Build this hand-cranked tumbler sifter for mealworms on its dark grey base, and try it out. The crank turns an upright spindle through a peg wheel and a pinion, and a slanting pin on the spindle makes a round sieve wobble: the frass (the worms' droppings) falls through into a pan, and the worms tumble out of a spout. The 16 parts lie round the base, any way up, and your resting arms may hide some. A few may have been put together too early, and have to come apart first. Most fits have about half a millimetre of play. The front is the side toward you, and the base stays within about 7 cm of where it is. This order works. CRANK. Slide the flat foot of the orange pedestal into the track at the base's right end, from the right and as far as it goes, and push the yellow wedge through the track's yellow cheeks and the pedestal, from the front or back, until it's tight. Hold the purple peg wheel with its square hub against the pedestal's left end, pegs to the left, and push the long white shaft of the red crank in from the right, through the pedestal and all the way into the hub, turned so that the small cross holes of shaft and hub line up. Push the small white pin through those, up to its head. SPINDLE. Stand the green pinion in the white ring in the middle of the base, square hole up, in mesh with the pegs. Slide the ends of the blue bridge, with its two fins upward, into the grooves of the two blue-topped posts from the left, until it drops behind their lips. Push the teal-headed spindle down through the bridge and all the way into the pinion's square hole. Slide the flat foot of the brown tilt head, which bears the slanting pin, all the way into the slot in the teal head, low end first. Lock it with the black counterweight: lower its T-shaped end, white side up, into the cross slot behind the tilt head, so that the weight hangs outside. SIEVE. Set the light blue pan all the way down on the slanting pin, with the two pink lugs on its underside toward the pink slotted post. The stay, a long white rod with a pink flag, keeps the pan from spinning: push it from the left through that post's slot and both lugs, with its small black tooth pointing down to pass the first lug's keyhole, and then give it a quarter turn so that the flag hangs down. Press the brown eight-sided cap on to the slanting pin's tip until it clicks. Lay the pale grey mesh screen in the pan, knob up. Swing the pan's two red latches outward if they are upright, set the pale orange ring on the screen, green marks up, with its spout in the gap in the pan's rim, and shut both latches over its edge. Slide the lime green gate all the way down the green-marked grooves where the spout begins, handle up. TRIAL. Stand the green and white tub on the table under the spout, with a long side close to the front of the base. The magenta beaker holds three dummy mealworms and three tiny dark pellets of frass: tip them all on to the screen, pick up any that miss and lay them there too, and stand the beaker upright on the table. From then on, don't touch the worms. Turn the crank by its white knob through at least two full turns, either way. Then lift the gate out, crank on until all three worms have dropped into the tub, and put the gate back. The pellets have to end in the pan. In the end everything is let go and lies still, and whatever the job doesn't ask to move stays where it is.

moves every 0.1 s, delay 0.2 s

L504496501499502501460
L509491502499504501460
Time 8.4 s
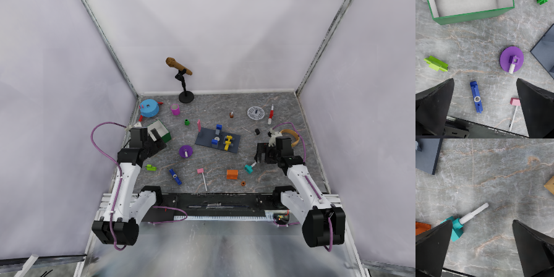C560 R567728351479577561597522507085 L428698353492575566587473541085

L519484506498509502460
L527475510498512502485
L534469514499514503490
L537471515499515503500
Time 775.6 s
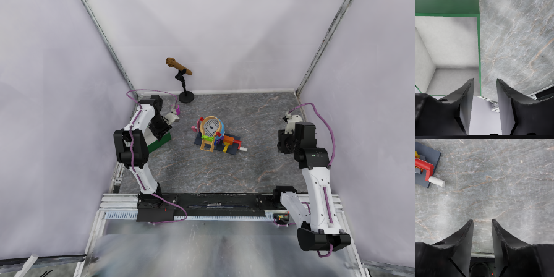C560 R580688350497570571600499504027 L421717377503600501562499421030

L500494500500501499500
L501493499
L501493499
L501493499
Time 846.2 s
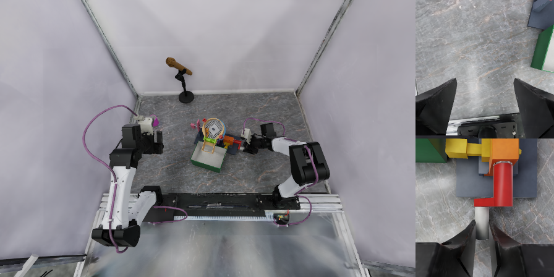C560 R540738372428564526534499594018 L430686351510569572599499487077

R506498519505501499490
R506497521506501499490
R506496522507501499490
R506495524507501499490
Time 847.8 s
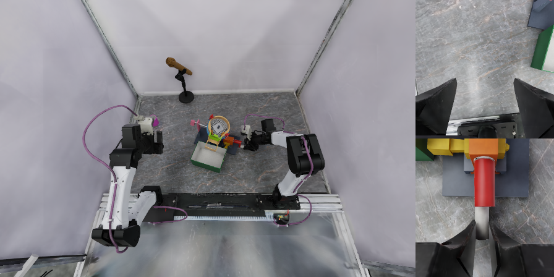C560 R541740376427565522533505594018 L430686351510569572599499487077

R509478537513501501490
R509478536514501501490
R508475536515501501490
R508473536515501501490
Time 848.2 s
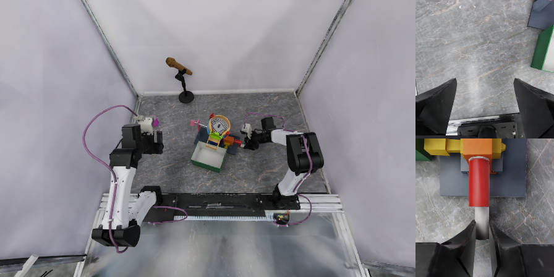C560 R542740378427566520533507594018 L430686351510569572599499487077

R508471535515501502490
R507468535514500502490
R500500500500500500490
R500500500
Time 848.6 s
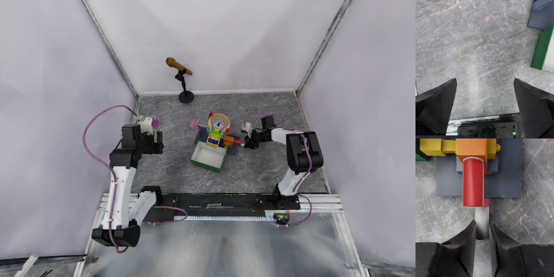C560 R542739379428566521533506594018 L430686351510569572599499487077

hold
hold
hold
hold
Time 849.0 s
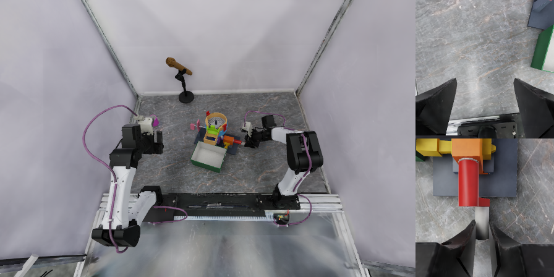C560 R543739380428566521533505594018 L430686351510569572599499487077

hold
hold
R501498501502500500490
R501496503503500500490
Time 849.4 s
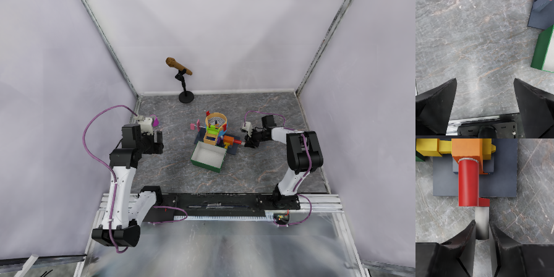C560 R543739380428566521533505594018 L430686351510569572599499487077

R502495506505501501490
R503493508506501501490
R503491510508501501490
R504489513509501500490
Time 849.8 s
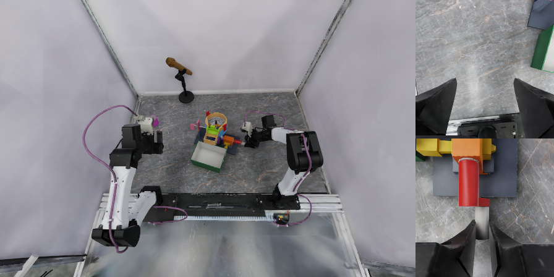C560 R543739380428566521533505594018 L430686351510569572599499487077

R505487515510501500490
R506485517511501500490
R506484519512502500490
R506482519512502501490
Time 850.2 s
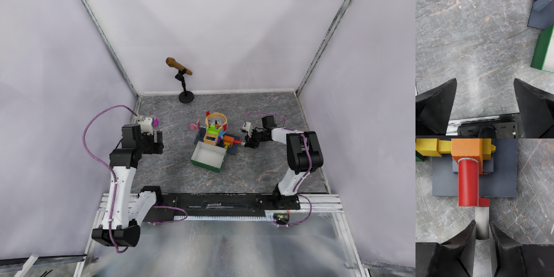C560 R543739380428565522533505594018 L430686351510569572599499487077

R505479520512501501490
R505477520511501501490
R504475520510501501490
R504473520510500502490
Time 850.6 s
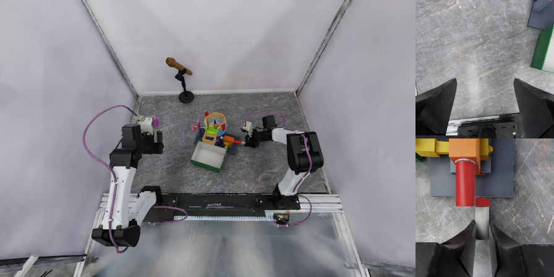C560 R543739381428565524533503594018 L430686351510569572599499487077

R503471521510500502490
R502469521509500502490
R501468518509499502490
R500468515508499502490
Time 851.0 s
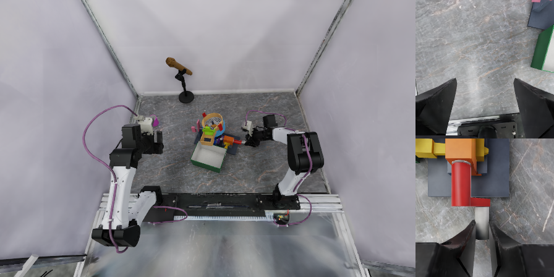C560 R543737382428564525534502594018 L430686351510569572599499487077

R499468513507499502490
R499469511506498503490
R498471510506498503490
R497471508506498503490
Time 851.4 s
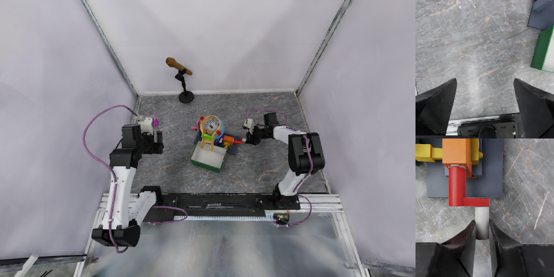C560 R544734384428564526535501594018 L430686351510569572599499487077

R495472505505498504490
R494471503505498504490
R493470502504498504490
R491470500503498504490
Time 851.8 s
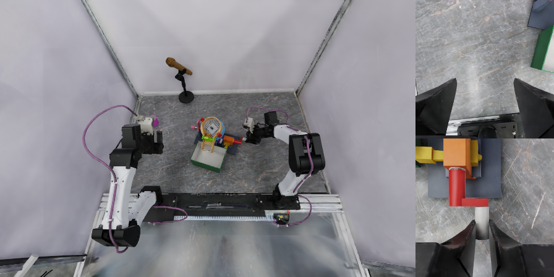C560 R544733384428564526534501594018 L430686351510569572599499487077

R491471499502498504490
R493474497501498504490
R493477494500499504490
R493478492500499504490
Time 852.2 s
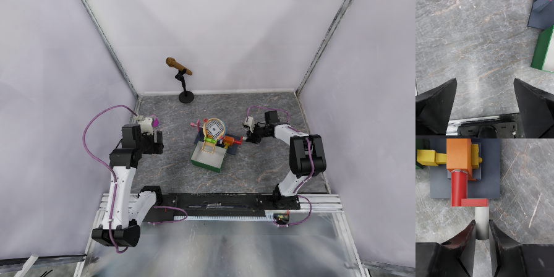C560 R544730384428564527534500594018 L430686351510569572599499487077

R492480489499499504490
R492482487498499503490
R493485485497499503490
R493487485496499503490
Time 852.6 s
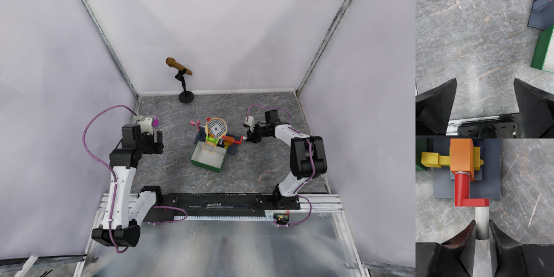C560 R544728383428564527534499594018 L430686351510569572599499487077

R493488483496499503490
R493489481496499503490
R493490479496499502490
R493491478495499502490
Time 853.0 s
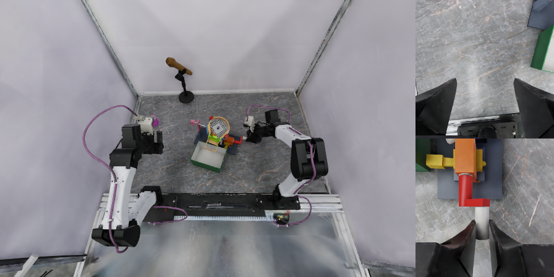C560 R544727382428564527534499594018 L430686351510569572599499487077

R494493479495499502490
R493495478494499502490
R493497478495499502490
R493497477495500501490
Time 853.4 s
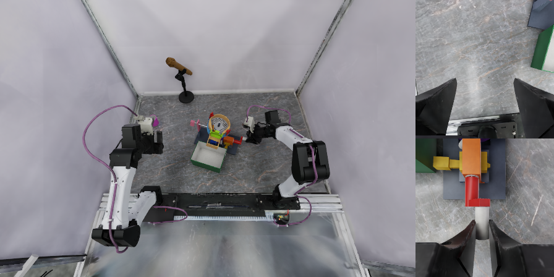C560 R543725380428564527534499594018 L430686351510569572599499487077

R493498476495500501490
R494499479495500501490
R495501481495500501490
R496503483496500500490
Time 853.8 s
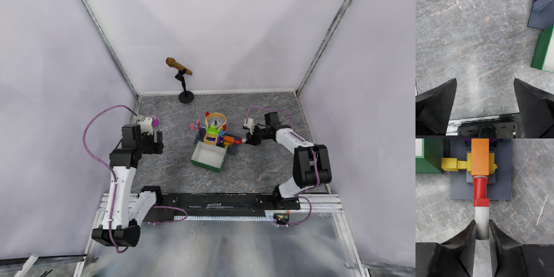C560 R542724377428564527535500594018 L430686351510569572599499487077

R497503484497500500490
R497503485
R498502488
R498504487
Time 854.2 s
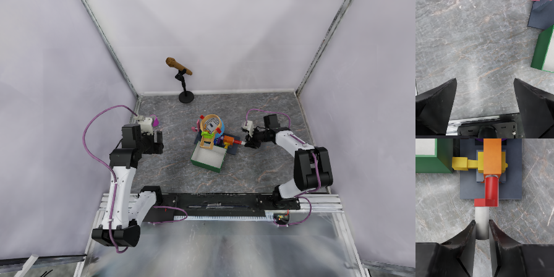C560 R541725373427564525534502594018 L430686351510569572599499487077

R498505486497500499490
R497507484497500499490
R497509482496501499490
R498509483496501499490
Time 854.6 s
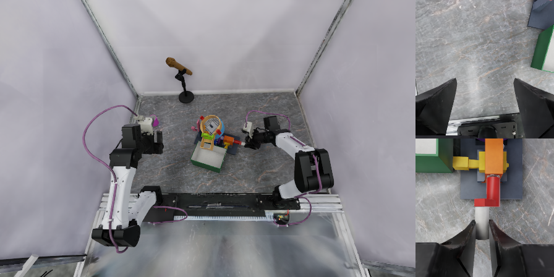C560 R540725372427564526534500594018 L430686351510569572599499487077

R498510483495501499490
R499511484495501498490
R499513484495501498490
R499514484495501498490
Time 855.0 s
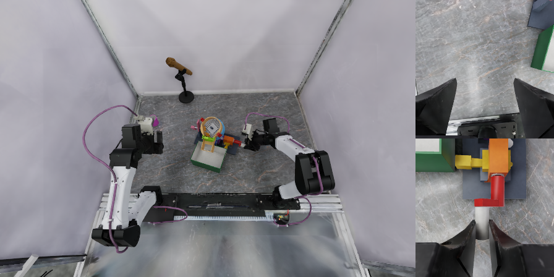C560 R540726371428563527535499594018 L430686351510569572599499487077

R500514484494501498490
R500515486494501498490
R501516487494501498490
R501518487494501498490
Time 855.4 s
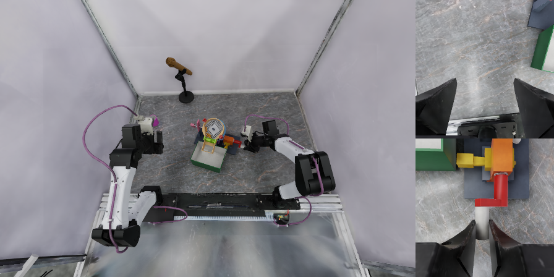C560 R539728370428563528535498594018 L430686351510569572599499487077

R501520487494501497490
R502521488493502497490
R502521488493502497490
R503521490493502497490
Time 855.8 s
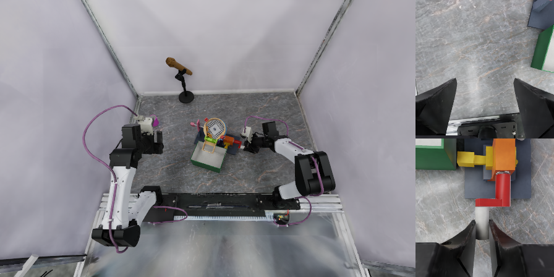C560 R539729369428563528535497594018 L430686351510569572599499487077

R504521492494502497490
R506522494495502496490
R507522496496502496490
R508522498497502496490
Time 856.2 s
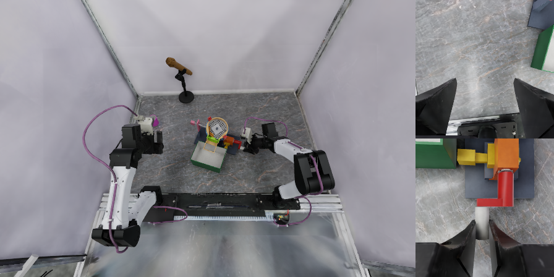C560 R539731369428563528535498594018 L430686351510569572599499487077

R508519498497502496490
R507516500498502496490
R506513502499501496490
R506512505500501497490
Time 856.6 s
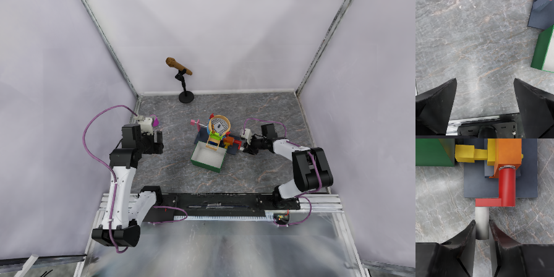C560 R539734369428563528535499594018 L430686351510569572599499487077

R506511507501501497490
R506509509501501497490
R506507511502502498490
R505505512502502498490
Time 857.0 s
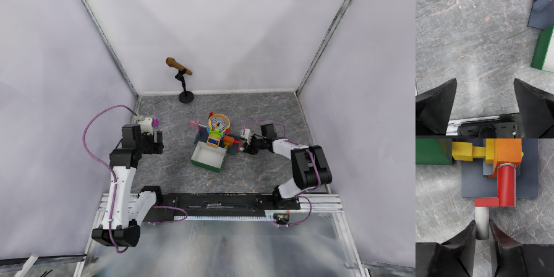C560 R539736370428564527535499594018 L430686351510569572599499487077

R505504514503501498490
R505503516503501498490
R506503518504501499490
R505502519504501499490
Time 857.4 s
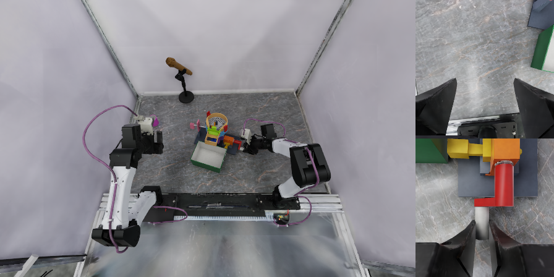C560 R540737371428564528535498594018 L430686351510569572599499487077

R505501519504500499490
R505499520504500499490
R505498520504500499490
R505497520504500499490
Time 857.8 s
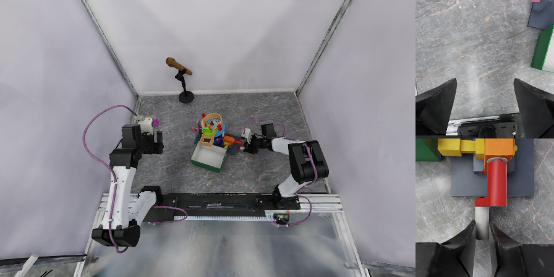C560 R541739373428564528535498594018 L430686351510569572599499487077

R505496520504500499490
R505496518504500499490
R505494519504500500490
R505493520504500500490
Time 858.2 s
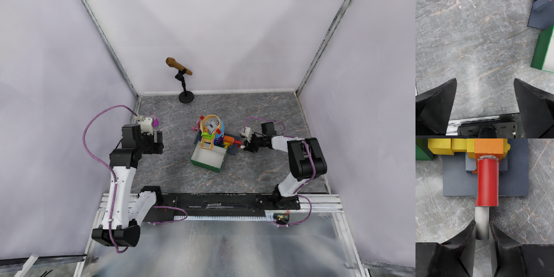C560 R541740376428564528535498594018 L430686351510569572599499487077

R505492522504500500490
R506491524505500500490
R506490525506500499490
R506489525506500500490
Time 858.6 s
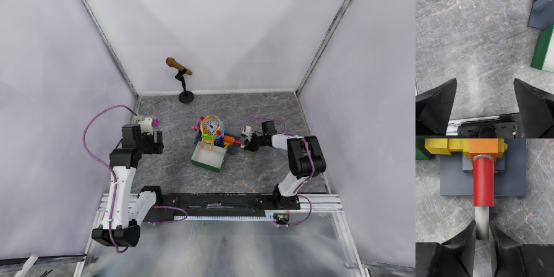C560 R542740377428564526534500594018 L430686351510569572599499487077

R506487525507500500490
R505485526507500500490
R505483527507501500490
R505483527507501500490
